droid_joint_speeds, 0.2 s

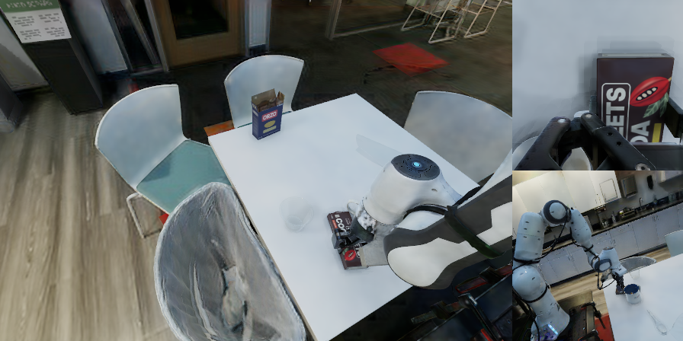R joints 32 35 -4 -137 14 172 35, 425 198 14, 0 0 -100, 37 93 0, 64. Camera 294 569 662, 58 -30 -76, -44 -90 2

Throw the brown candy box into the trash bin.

[0.15, -0.03, -0.03, 0.02, 0.02, -0.05, 0.12, 0.73]
